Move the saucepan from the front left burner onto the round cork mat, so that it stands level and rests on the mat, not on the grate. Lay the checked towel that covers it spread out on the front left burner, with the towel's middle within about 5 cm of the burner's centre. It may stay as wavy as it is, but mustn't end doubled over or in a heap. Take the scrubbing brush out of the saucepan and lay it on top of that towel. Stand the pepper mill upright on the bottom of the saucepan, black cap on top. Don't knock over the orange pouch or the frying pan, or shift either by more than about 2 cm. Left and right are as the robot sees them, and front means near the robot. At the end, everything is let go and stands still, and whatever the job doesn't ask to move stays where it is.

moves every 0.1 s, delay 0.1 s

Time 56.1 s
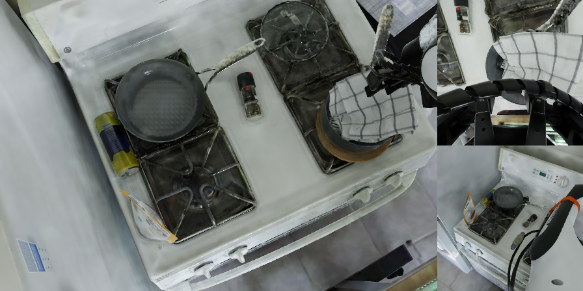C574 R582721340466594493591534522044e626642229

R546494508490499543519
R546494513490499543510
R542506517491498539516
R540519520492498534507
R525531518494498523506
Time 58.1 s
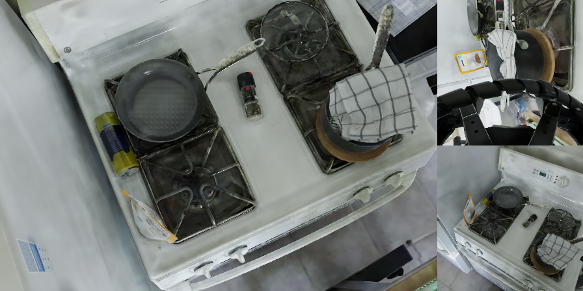C574 R609732347416550480549586512071e633651256

hold
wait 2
R492505497
R485509496
R478513495
R473517496
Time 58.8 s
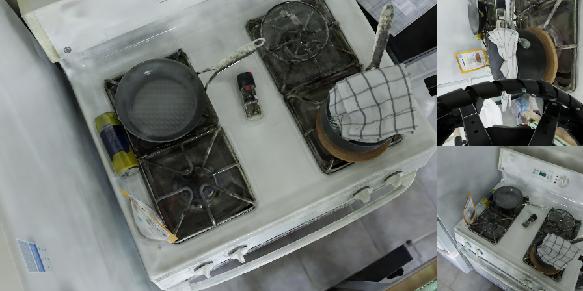C574 R607733345416550479548587511071e632650256

R473519497
R474518497
R483513498502502499460
R491508500502502499460
R498505502502502499460
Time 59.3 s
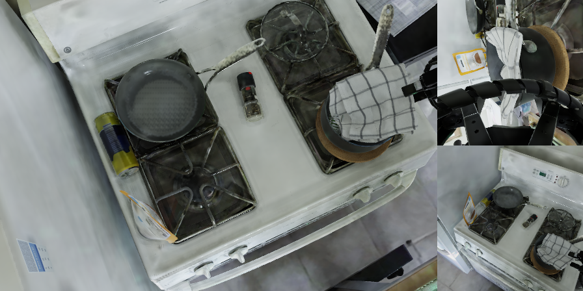C574 R597738343416549478548587510058e630650255

R500503504503502499460
R501503504503502499460
R501503504503502499462
R500503503502501499473
R500502501502500500483
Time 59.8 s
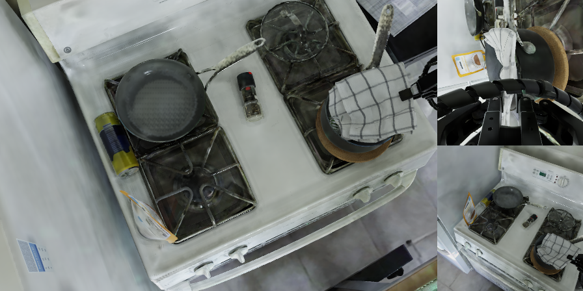C574 R598738344416550480549587511010e630649254

R500501501501500500490
R501501501501500500490
R501500501501500500490
R500500500
hold
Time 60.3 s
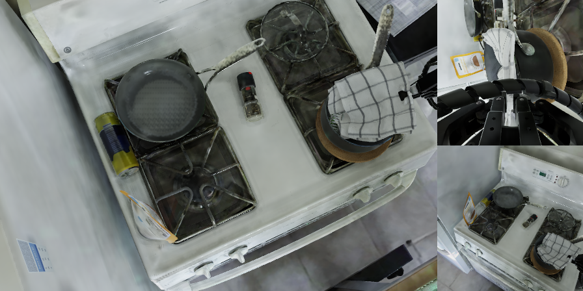C574 R598739344416550480549586511010e630649254

hold
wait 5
R499489500500500497490
R497479499501500495490
R495461499502500490490
R494448497502500485490
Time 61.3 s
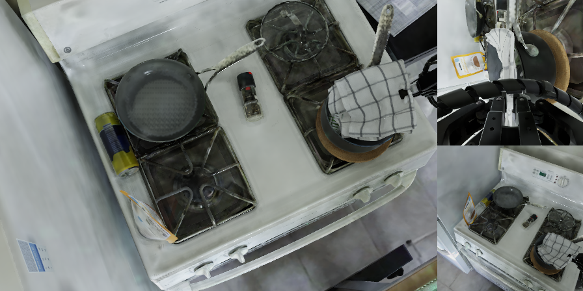C574 R597735344416552482550586513010e630648250

R494439495502500481490
R494434495502500480490
R490435494502500480490
R488439494502499480490
R472453490502497481490
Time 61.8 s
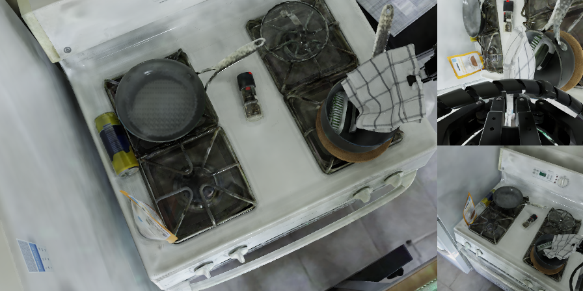C574 R593713342427567484564575517010e630644237

R458464486502495481490
R441481481502492483490
R431492478502490485490
R426499476502489487490
R426502476502489487490
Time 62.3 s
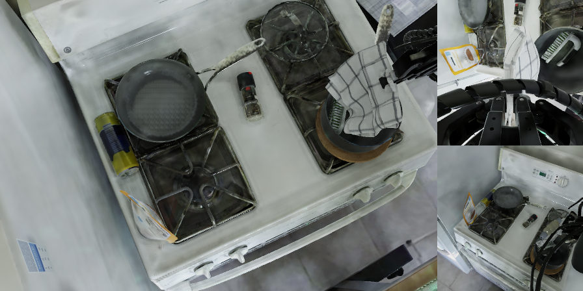C574 R572700334442579482574561528010e627642228

R427502476503489488490
R427501477503489488490
R427501478503490489490
R427503480502491490490
R427507482502492491490
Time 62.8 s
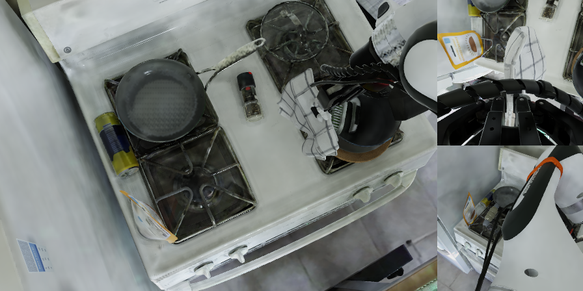C574 R538699319455586477574550544010e622642228

R427510483501492492490
R428513484501493493490
R429514484500494494490
R430515484500495495490
R430515484500496495490
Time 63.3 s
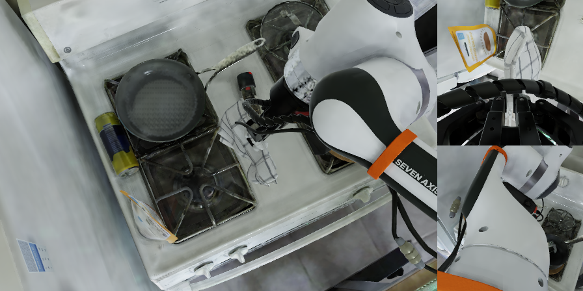C574 R510702307462589475572546553010e615644233

R430518484500496495490
R429521484500496496490
R442534489500497496490
R455546495500498496490
R473555503500500497490
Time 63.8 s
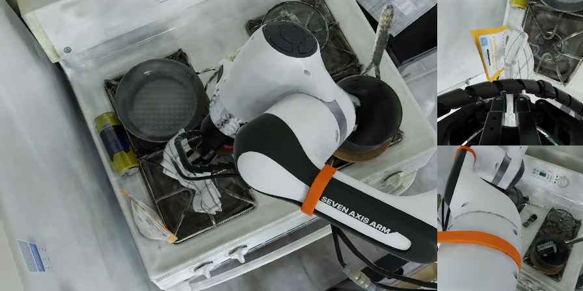C574 R487710296465590473569544557010e606647239

R484559507
R500558513497501500490
R510554516496500503490
R521543522492499507490
R529534527490500511490
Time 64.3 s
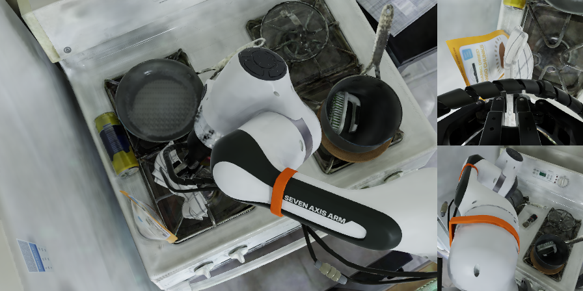C574 R484728298463588471569547556010e602649244

R533529530489500512490
R533528530489500513490
R530531526490499512490
R526534521490498512490
R522537517490498511490
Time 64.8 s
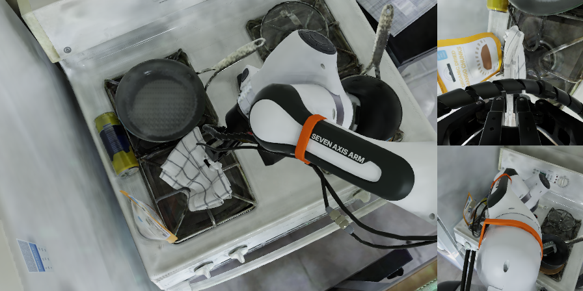C574 R498739310448576462560564548010e606650249

R519538514489497510490
R515538511490497509490
R512538509490497508490
R509536506491497508490
R507534504492497507490
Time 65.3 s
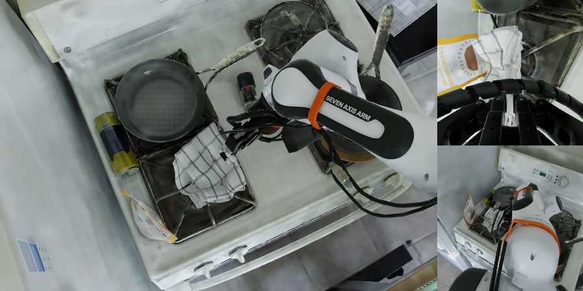C574 R504751315441568456553574542010e606653256

R503527501494496505490
R500518498495496503490
R497508497496497502490
R497501498496497501490
R497499499497497501490
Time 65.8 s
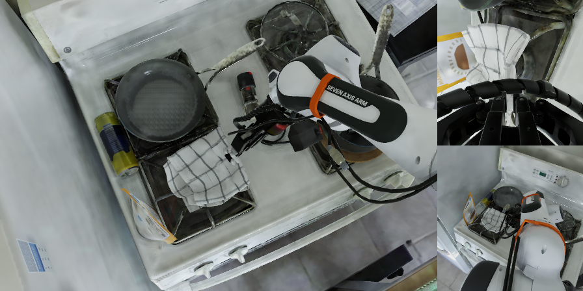C574 R506759316438563453550577540010e605657261

R497499499497497501490
R497500500497498501490
R498502501
R499503502
R499503501
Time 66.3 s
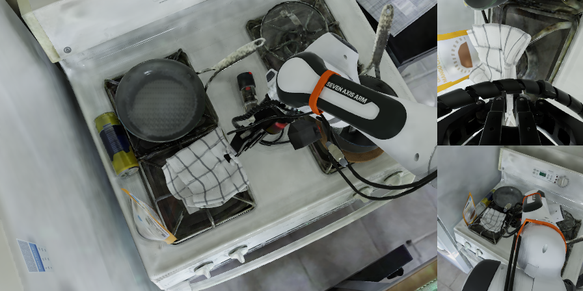C574 R505758315439562451548579539010e605657262

hold
hold
hold
hold
hold
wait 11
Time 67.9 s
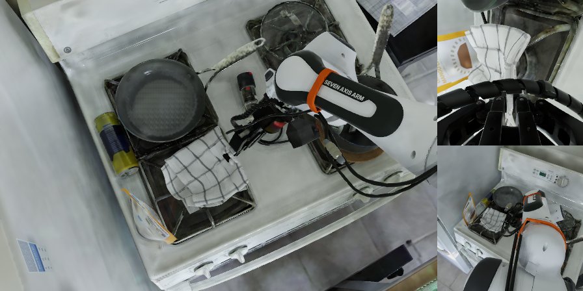C574 R505759316439561450548579539010e604658263

hold
hold
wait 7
R500500501501500500517
R500500501501500500517
R500500501501500500517
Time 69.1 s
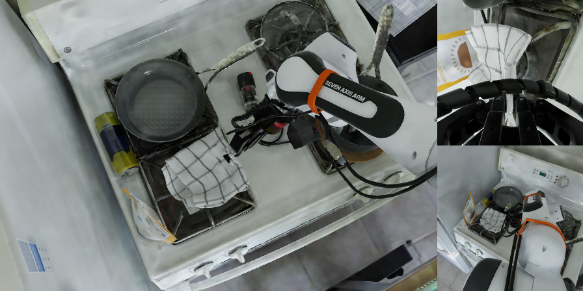C574 R505759315439561450548579538018e605658263

R500501501500500500508
hold
hold
hold
hold
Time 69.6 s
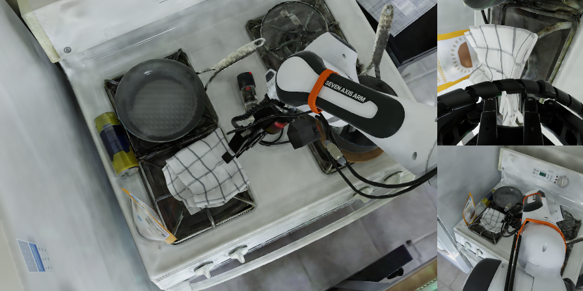C574 R505759315439561450548579538027e605657263

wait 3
R507494507
R514487513
R523474520
R529462523
R534445523
R538434523
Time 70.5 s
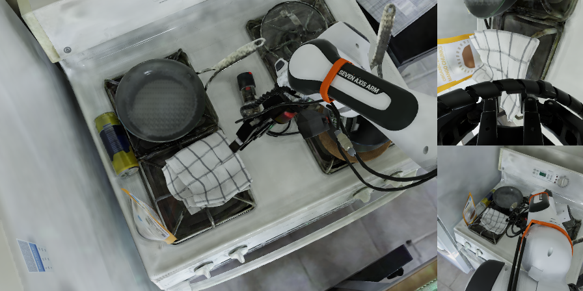C574 R511751322436560452547580538027e608656261

R544428523500501495500
R550427522500504491500
R555443516501511483500
R557461509502516476500
R558478502503521471500
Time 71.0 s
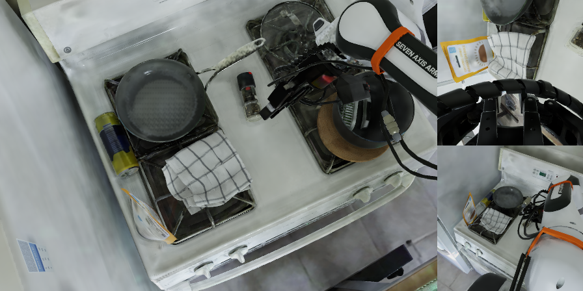C574 R529728333439568460558573536027e614650253

R557490497504524469500
R557496497506527469500
R557498497507528468500
R558498498507528469500
R558498499507529469500
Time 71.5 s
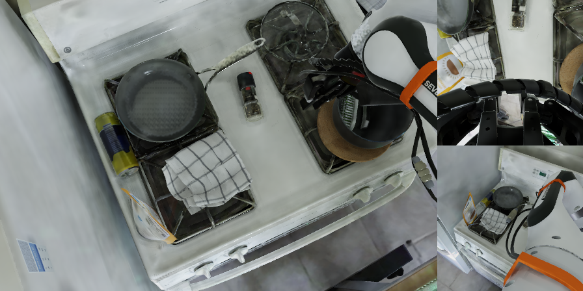C574 R547725335458588479586546520027e619644239

R558497500508529469500
R558497502508529469500
R556510505507526473500
R555523508507523476500
R545534510505516484500
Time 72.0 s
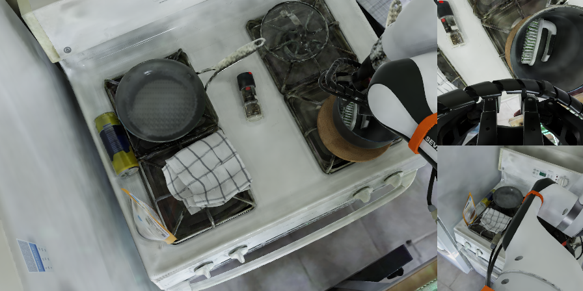C574 R569725336489599496599511491027e622642228

R536539510503510490500
R522528507502505495500
R512516506501503496500
R506506506501502497500
R503501506501502497500
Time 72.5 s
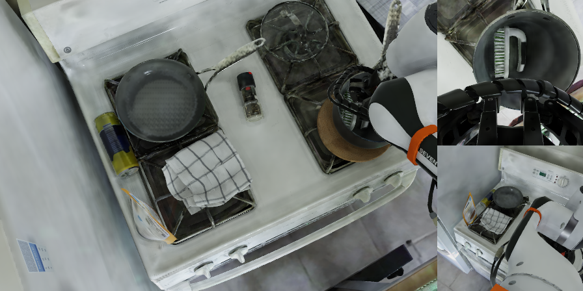C574 R579736337498600499598502482027e622642228

R502500506501502497500
R502500506501502497500
R501500505
R500500504
R499500504
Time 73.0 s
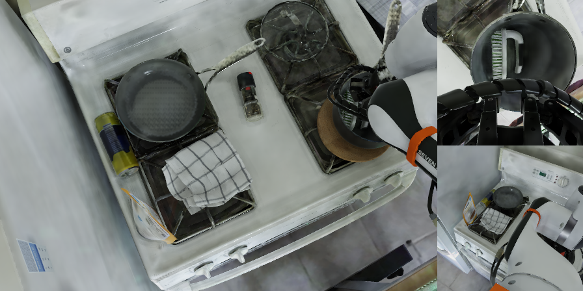C574 R580736337500600500598500480027e622642228

R499500503
R500499503
R500499501
hold
hold
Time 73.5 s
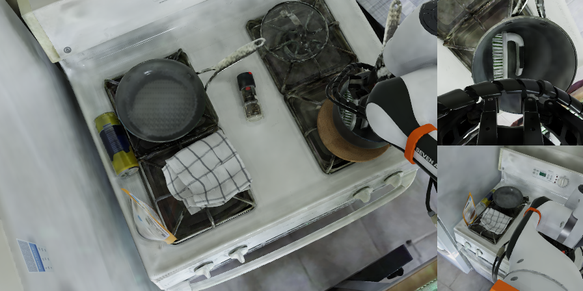C574 R579736339500600500598500480027e622642229

R500500498
R501500498
R501500498
R501500498
R501500498
R501500498
R501500498
R501500498
R501500498
R501500498
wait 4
R504506501
R508513502500499500500
R512521504501498501500
R515528507501497501500
R514530510502496501500
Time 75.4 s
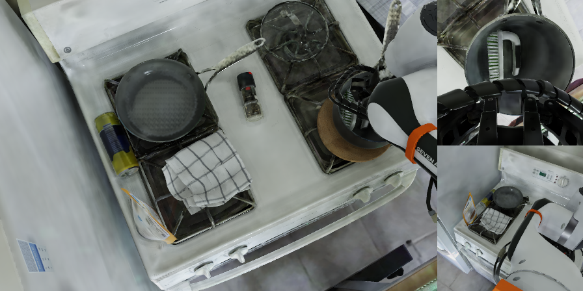C574 R582739338501600498598499480027e622642230

R513530511502496501500
R508522510502497501500
R503513508503498501500
R500507507503498501500
R499503506503498501500
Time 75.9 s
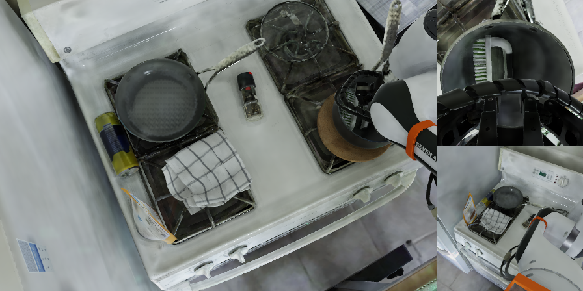C574 R586746339501600497598499482027e622643232

R499503506503498501500
R499503506503499501500
R499503504
R500502502
hold
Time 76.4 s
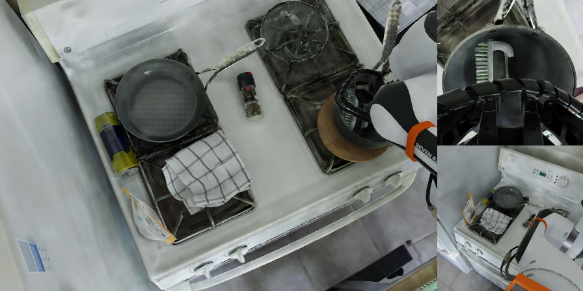C574 R586747341500600500599500483027e622643232

hold
hold
hold
hold
hold
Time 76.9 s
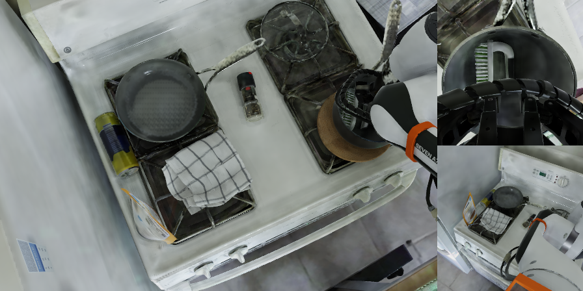C574 R586747341500600500599500483027e622643233

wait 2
R500510500
R499520500
R499529500
R499534500
R499532501
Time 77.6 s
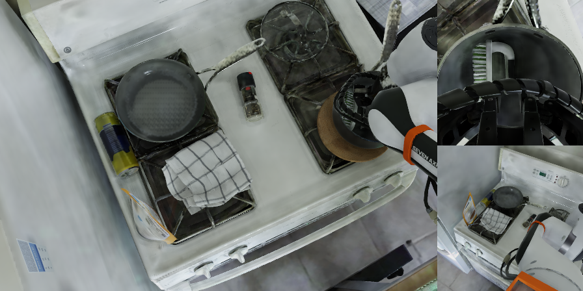C574 R586751340500600500599500484027e622643234

R499528501
R499518502500500500473
R499510502500500500473
R499504502500501500476
R499501501500501500486
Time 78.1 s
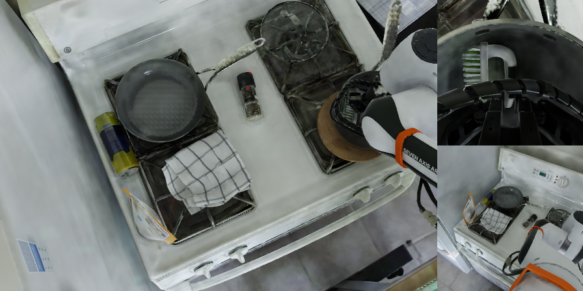C574 R585759340500600500599500484014e621644237

R499501501500501500486
R499501501500501500486
hold
hold
hold
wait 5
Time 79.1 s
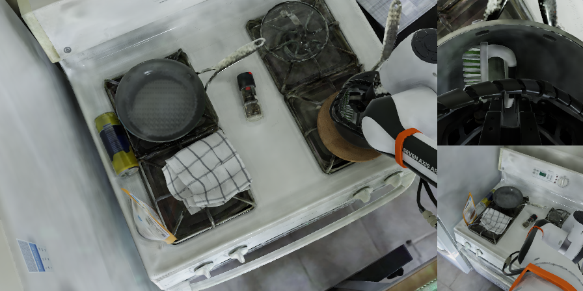C574 R585759341500600500599500483014e621643236

R503492500
R506483500
R509465499
R510447498
R510429496
R510419493
R500418487
R490422482498499500490
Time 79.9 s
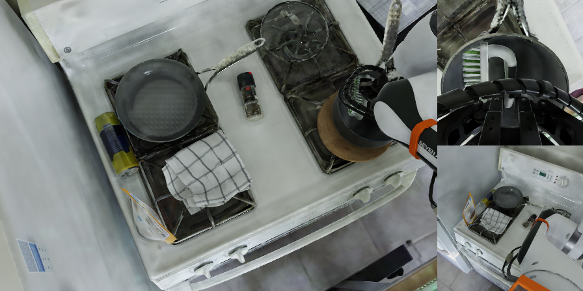C574 R587743342500600502598500481014e622643232

R465445472498501500490
R442467465498504500490
R424487459497506500490
R417497456497507501490
R417500457496508501490
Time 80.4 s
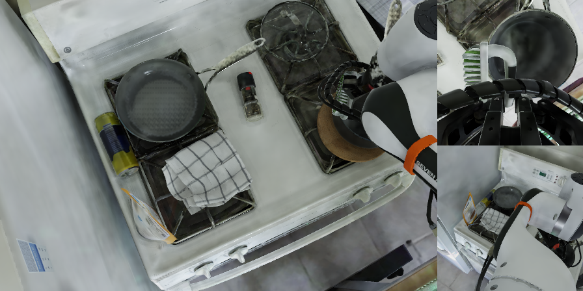C574 R567728333501600503597500477014e621642226

R419500460496508501490
R420500464497509502490
R419501466497509502490
R418501467497509502490
R417501469497508501490
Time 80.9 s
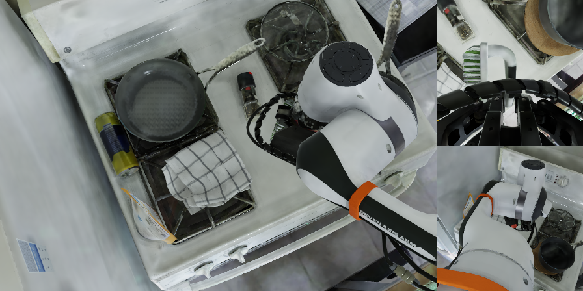C574 R536730318501600502594500467014e615643229

R417504470497508501490
R418507472498508500490
R430521477498506500490
R440534482498505500490
R457545489498503500490
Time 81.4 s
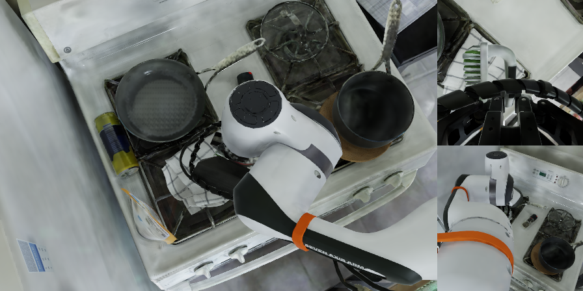C574 R510735306500600502591501459014e607646237

R469551494
R479545497
R485538498
R492527499
R496518499
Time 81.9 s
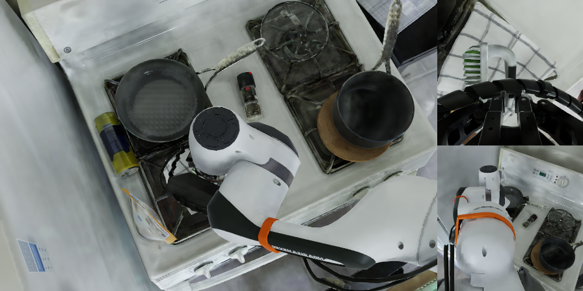C574 R499754303500600500591500458014e599651247

R500507500
R502500500
R503497499
R503497499
R503497499
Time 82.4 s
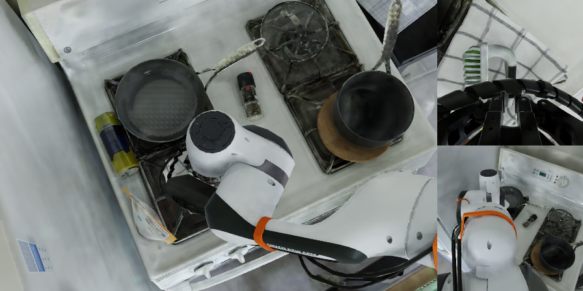C574 R498758304500600499591500458014e597653249

R503497499
R503497499
R503497499
R503497499
R503497500
R503497500
R502498500
hold
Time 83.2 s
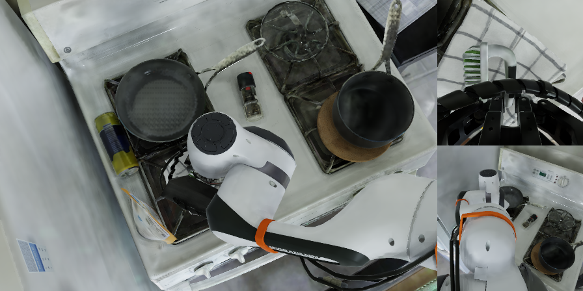C574 R498757303500600500591500458014e598652248

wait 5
R500502500
R500504500
R500504499499500500516
R499503499499500500516
R498503500500500500516
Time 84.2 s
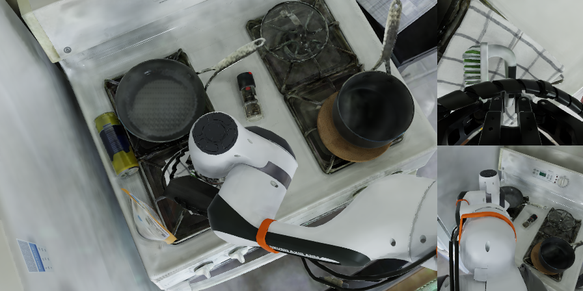C574 R499758303500600500590500457022e598652248

R498503500500500500507
R498503500
R498503500
R498503500
R498502500
R498502500
R498502500
R498502500
R498489500
R498475500
R500456503499499500500
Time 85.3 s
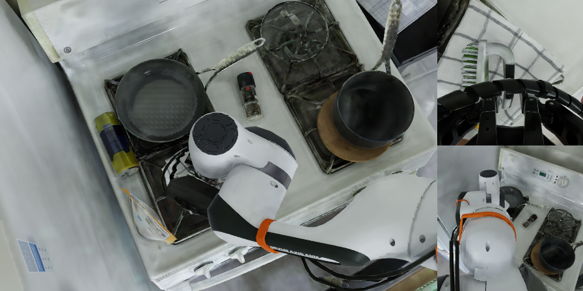C574 R499758303500600500590500457029e598652248

R504440504498497500500
R518446521494489499511
R530459539490481500511
R541480558486474500521
R546497570483470501511
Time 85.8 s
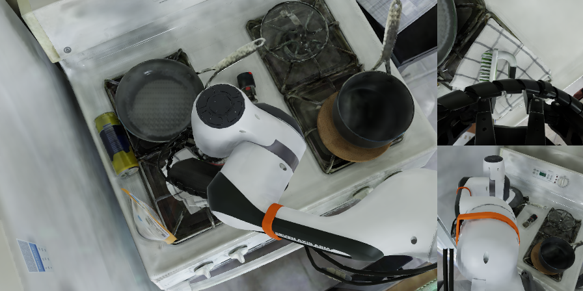C574 R502743311500600499594500467040e600652248

R542511572481468501519
R536520570480467502510
R523533559481470502510
R513542549483473503500
R505542537486478502500
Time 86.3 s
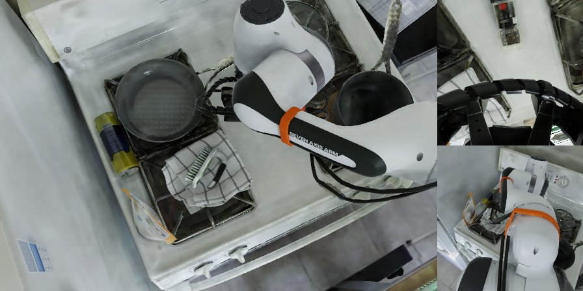C574 R521750339504598480600497505061e600662265

R503539529489482501500
R501522519493487501500
R500507511496492500500
R501495505497495500500
R502490502498496499500
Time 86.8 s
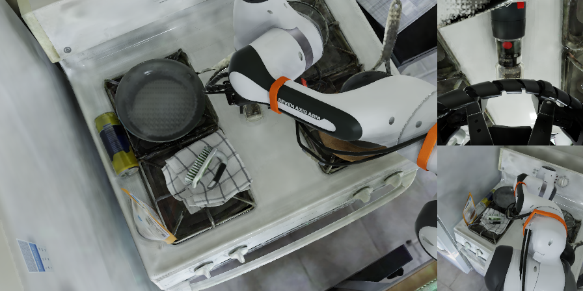C574 R521763347505596473598500518061e596673276

R502490500498496499500
R503492500498497499500
R503495500498497499500
R502499501
hold
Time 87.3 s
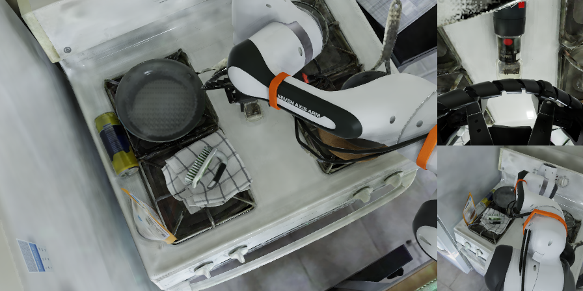C574 R522760347506596472598500521061e595674277

R500502500
hold
hold
hold
hold
